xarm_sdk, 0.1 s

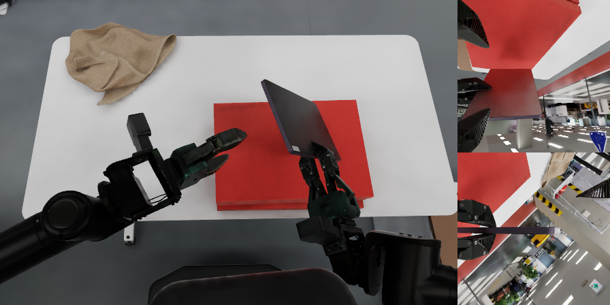R 378 -180 238, 97 15 -17, 22 -72 66, 10. L 381 -35 255, 45 -81 -37, 14 -34 93, 96. Camera 147 15 884, 33 -3 -95, -3 -100 2
right.set_servo_cartesian([377.9, -179.5, 237.8, 104.3, -47.0, 88.2])
right.set_gripper_position(88)
left.set_servo_cartesian([381.2, -34.5, 255.2, 111.6, -2.6, 28.1])
left.set_gripper_position(850)

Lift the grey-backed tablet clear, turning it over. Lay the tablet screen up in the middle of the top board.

right.set_servo_cartesian([389.6, -173.8, 218.6, 98.0, -32.1, 94.2])
right.set_gripper_position(0)
left.set_servo_cartesian([380.9, -34.9, 254.7, 111.6, -2.5, 28.1])
